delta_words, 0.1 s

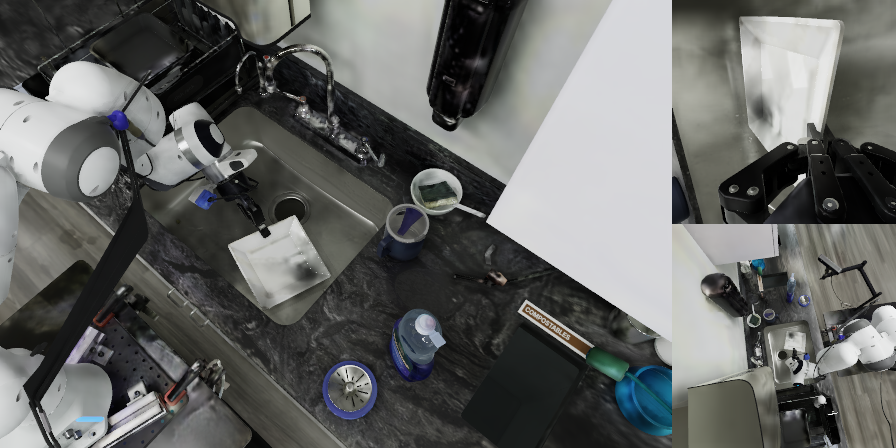R -198 1032 522, 46 70 -54, -45 71 54, 6. Camera 955, -2 88 47, 100 2 0

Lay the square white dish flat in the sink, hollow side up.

R right 2 down 8 near 5 tipnear 1 close 6
